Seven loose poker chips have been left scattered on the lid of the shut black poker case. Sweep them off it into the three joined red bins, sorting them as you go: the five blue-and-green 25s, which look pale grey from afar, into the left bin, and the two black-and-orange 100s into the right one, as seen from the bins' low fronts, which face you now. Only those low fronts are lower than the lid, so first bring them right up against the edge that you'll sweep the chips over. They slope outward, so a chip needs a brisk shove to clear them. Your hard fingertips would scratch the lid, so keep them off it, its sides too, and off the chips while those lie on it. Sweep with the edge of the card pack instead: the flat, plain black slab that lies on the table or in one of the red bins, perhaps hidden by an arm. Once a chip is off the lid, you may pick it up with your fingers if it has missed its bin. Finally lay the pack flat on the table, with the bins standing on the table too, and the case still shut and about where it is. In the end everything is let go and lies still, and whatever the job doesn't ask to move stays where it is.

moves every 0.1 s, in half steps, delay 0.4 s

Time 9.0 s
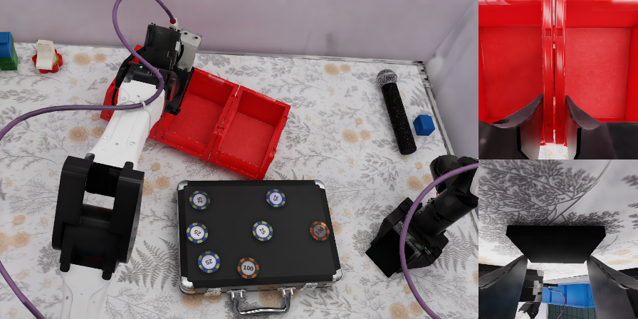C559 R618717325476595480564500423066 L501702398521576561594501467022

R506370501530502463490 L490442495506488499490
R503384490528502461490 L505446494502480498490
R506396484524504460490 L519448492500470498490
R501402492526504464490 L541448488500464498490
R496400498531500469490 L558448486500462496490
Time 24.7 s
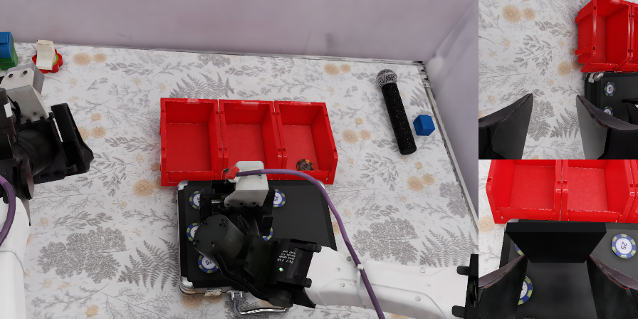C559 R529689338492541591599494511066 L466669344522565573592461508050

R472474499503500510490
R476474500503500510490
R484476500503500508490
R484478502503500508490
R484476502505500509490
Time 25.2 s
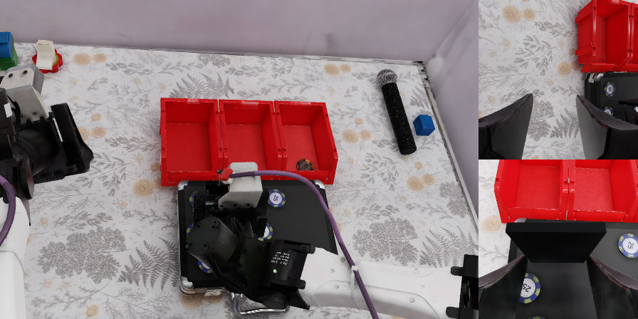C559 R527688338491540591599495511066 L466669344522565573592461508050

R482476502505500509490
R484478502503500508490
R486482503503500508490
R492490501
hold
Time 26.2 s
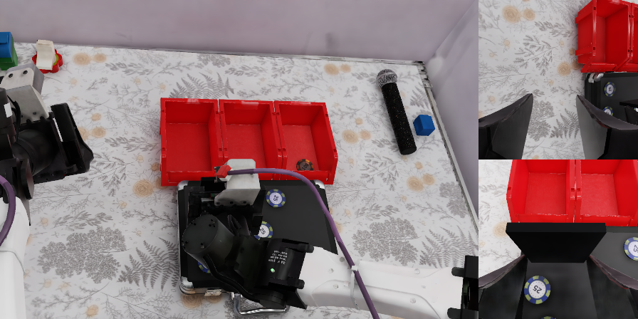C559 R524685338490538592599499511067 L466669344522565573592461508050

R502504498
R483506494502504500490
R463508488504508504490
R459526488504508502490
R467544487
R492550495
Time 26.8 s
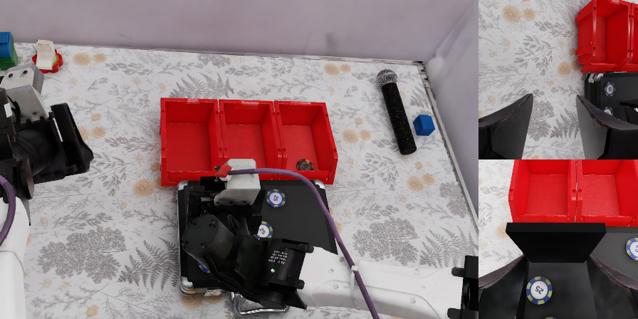C559 R524685338490538592599500511067 L466669344522565573592461508050

R504546502
R497534506500500498490
R494532503500494498490
R497538532499494494490
R504544559497494488490
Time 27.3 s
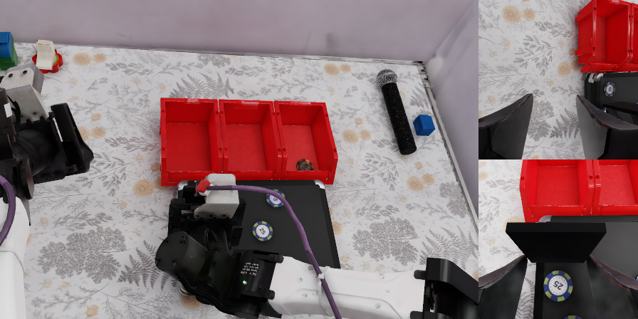C559 R517692335492537593600500509067 L466669344522565573592461508050

R505542569495494487490
R515532588493498485490
R521524593491500485490
R522526597488502483490
R521526574488500483490
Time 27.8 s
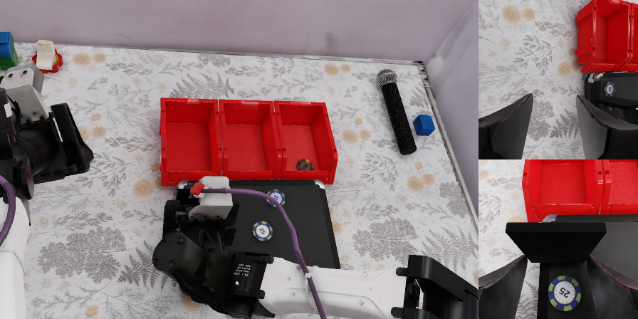C559 R516696340491535593600501509067 L466669344522565573592460508050

R498480540493492491490
R475434506498482500490
R484414476500464504490
R498400458503450508490
R528410443503440508490
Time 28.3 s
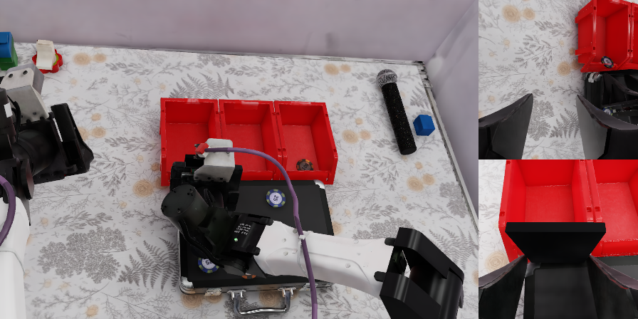C559 R519697356497536593600499504067 L466669344522565573592460508050

R540424440505436509490
R542448444505434507490
R542470446504434502490
R543478454504436502490
R535474457506440505490
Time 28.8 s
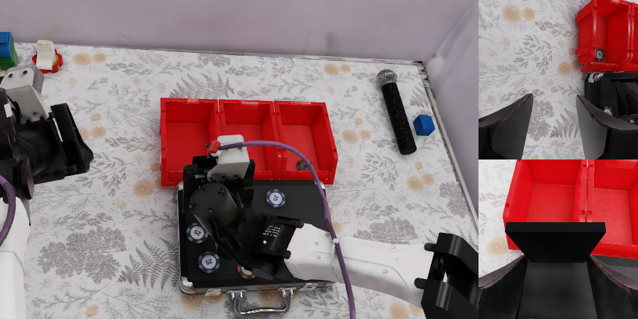C559 R524688348477538590597498525067 L466669344522565573592461508050

R522468462505446507490
R515466469507458507490
R512468479507468507490
R516474486505476507490
R517478490505480507490
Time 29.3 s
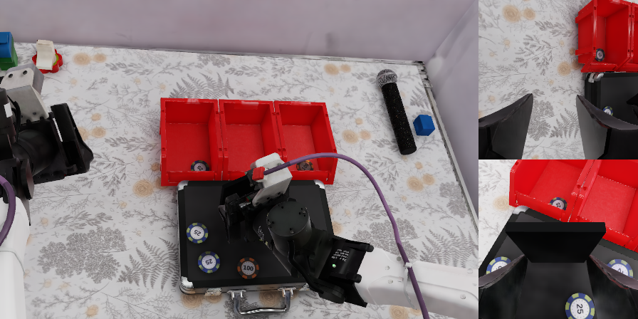C559 R536689339453541578585498553067 L466669344522565573592461508050

R515478491505484507490
R513476491505484507490
R513476493505486507490
R515474495505486507490
R513476495505488507490
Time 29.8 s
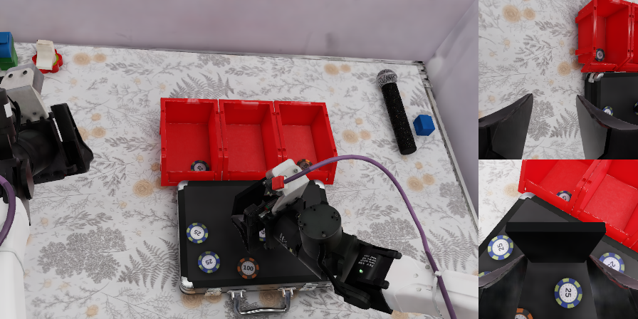C559 R540688336445540573579498561066 L466669344522565573592461508050

R506478497505488507490
R500480496505490507490
R498482498506490505490
R498480498506490505490
R498480498505490507490
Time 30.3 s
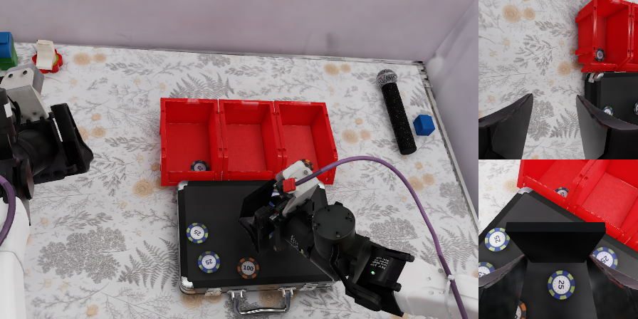C559 R543687335443540572578499563066 L466669344522565573592461508050

R498480498505492507490
R498484500504496504490
R496490500
hold
hold
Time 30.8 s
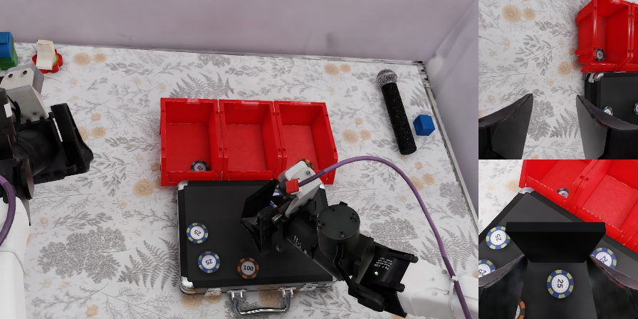C559 R543686335440538571576499565066 L466669344522565573592461508050

hold
R508504483500484498490
R516506463498466498490
R537498454504452500490
R549486449510444505490
R553510455508452503490
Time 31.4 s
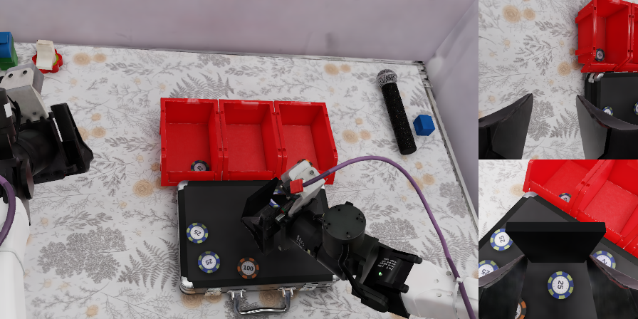C559 R542685335438537569574499567066 L466669344522565573592461508050

R548538461506458501490
R527548469502468498490
R509554475498478496490
R494542481498484500490
R489540491500490500490
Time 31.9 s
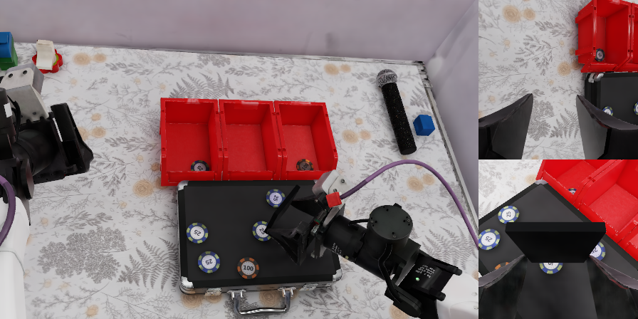C559 R554684330423532556558498581066 L466669344522565573592461508050

R495550493496494500490
R490552499494498497490
R483548504494500497490
R458538520494500497490
R438530532494502495490
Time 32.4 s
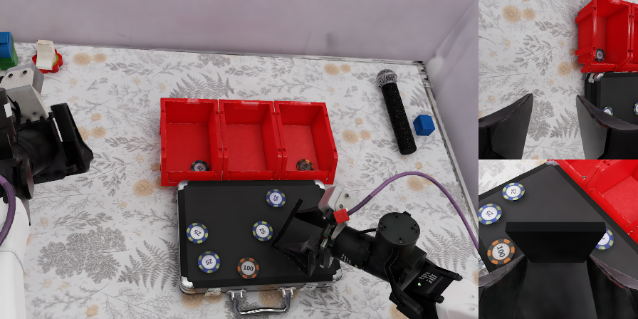C559 R556692327419533549551498586066 L466669344522565573592461508050

R441518528494500495490
R435520529492502495490
R436522532492502495490
R441524530493502493490
R436522538492506495490
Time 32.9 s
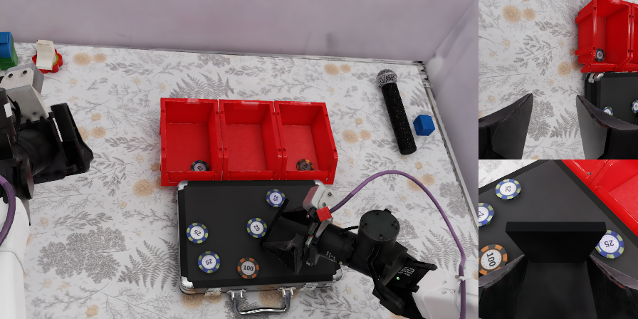C559 R548696331419534547550498587066 L466669344522565573592461508050

R439520544492512495490
R448520539490512495490
R461522532490524497490
R477524524488534497490
R483528512488546497490
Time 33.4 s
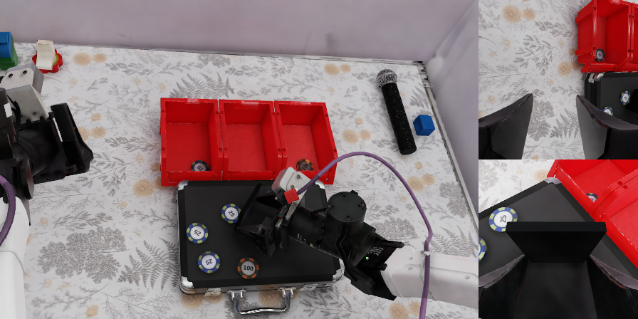C559 R537696338419533548550497586067 L466669344522565573592461508050

R483526506488554497490
R490528503488560497490
R494528503488564495490
R499530508488566495490
R503532508490568495490
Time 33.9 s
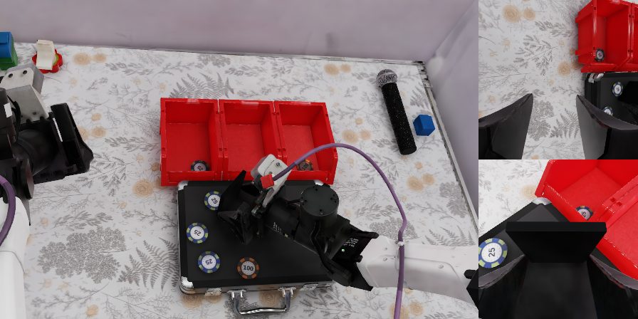C559 R531696342428533560563498577067 L465669344522565573592461508050

R495530506492560495490
R484526502492552495490
R480528514493536491490
R481532524493524489490
R493536552491520485490
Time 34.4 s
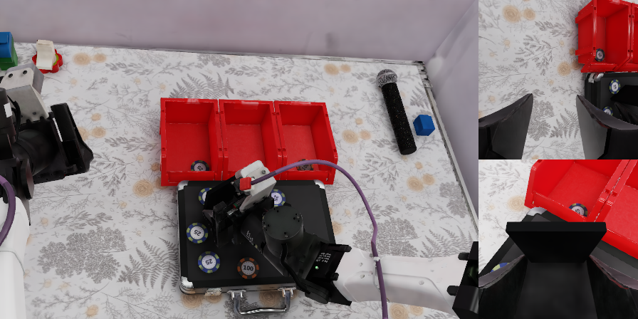C559 R526696342449534579584499554067 L465669344522565573592461508050

R497538572490518483490
R502536579490518483490
R499490548493508491490
R487442507498496500490
R484428464500476502490
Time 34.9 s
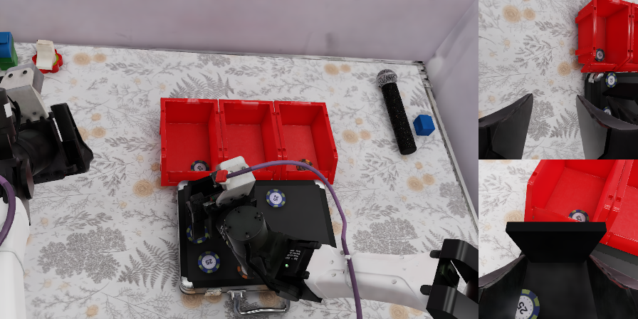C559 R519696347460536584590499544067 L465669344522565573592461508050

R484414444504460504490
R493424431504448504490
R504462424502442500490
R508498426501440494490
R507516428501440494490
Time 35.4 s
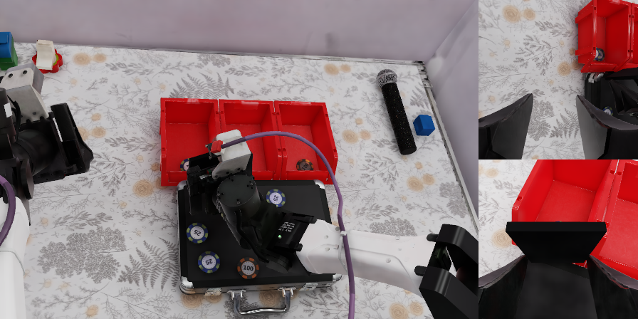C559 R519690353458536583589499545067 L465669344522565573592461508050

R511512435501442494490
R511498437502444498490
R508488439504442502490
R506488438504444502490
R503492452502456502490
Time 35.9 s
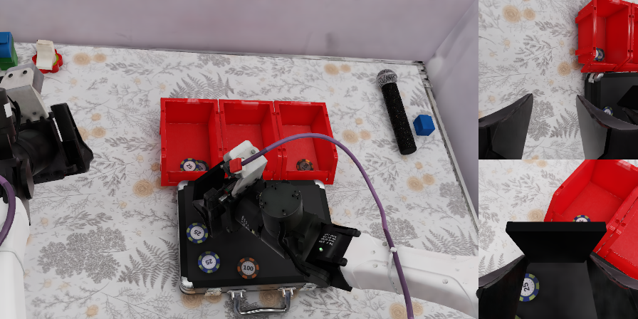C559 R522687340434538565570499572067 L465669344522565573592461508050

R503498454502462500490
R502500458500466500490
R508504461500468500490
R509500467500472500490
R507502473500478500490
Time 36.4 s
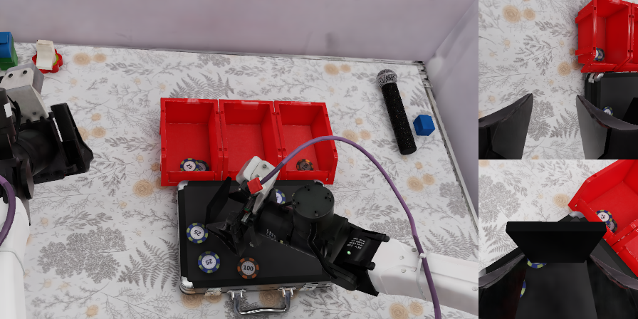C559 R524685331418537544547499588067 L465669344522565573592461508050

R509502475500480500490
R512502477498482498490
R518502480498482498490
R516502482498486498490
R514508481496488498490
